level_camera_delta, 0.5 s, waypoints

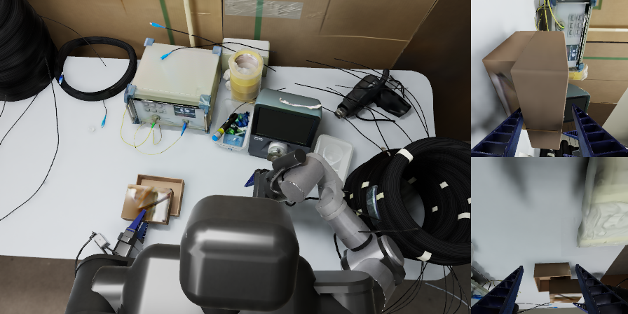R 32 1101 288, -42 91 5, -12 0 -99, 68. L -282 1149 242, 32 8 94, 1 -100 8, 62. Camera 1224, 0 93 36, 100 0 0

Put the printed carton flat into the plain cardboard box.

R440500490500499500499 L460500460481503502497
